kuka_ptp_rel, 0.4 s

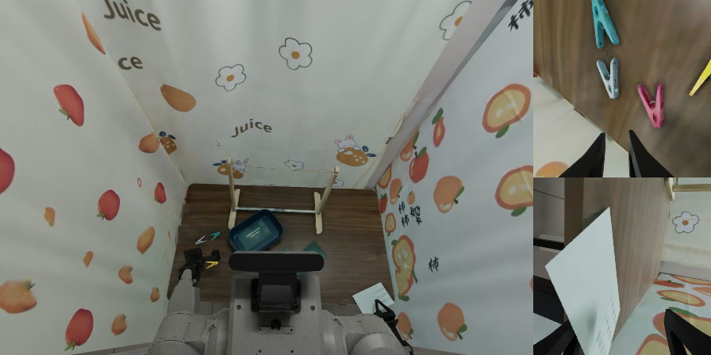R joints 59 5 -39 110 90 46 -20, 121 -434 43, 90 20 -40, 39 10 92, 63. L joints -40 15 9 -133 -74 19 58, 317 336 93, 56 15 -82, -79 -22 -58, 18. Camera 45 13 1304, 47 2 -88, 2 -100 -1

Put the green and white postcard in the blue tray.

R: PTP_REL {A1 -0.01, A2 0.33, A3 0.01, A4 0.43, A5 0.26, A6 -0.59, A7 0.20}
R: GRIP(22.7)
L: GRIP(19.1)
